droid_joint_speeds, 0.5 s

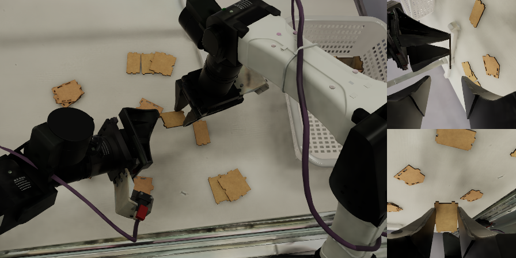R joints 34 114 96 -70 -8 99, 294 -41 108, -7 13 -99, -90 -43 1, 32. L joints -45 70 29 12 17 100, 255 31 142, 38 -80 -47, -20 42 -88, 44. Camera 21 5 719, 37 -9 -93, -2 -100 9

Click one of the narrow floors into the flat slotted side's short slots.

[0.00, 0.00, 0.00, 0.00, 0.00, 0.00, 0.76, -0.03, 0.15, 0.03, 0.16, 0.00, -0.01, 0.49]
